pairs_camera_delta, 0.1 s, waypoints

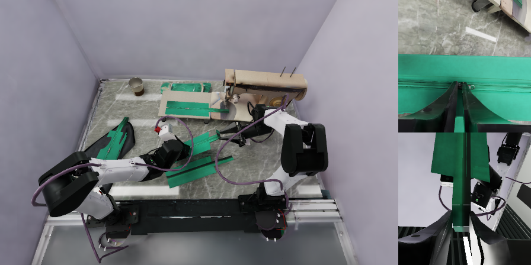R 91 14 786, -93 27 26, 17 93 -34, 25. L -57 63 857, 29 -45 84, 81 -34 -47, 10. Camera 861, 2 -51 -86

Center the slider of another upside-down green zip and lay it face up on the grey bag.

R: position x=+0 y=+0 z=+0 rotation rx=+0.1 ry=-0.4 rz=-0.4 grip=-25 | L: position x=-3 y=+2 z=-4 rotation rx=+0.0 ry=-0.1 rz=+1.5 grip=-10
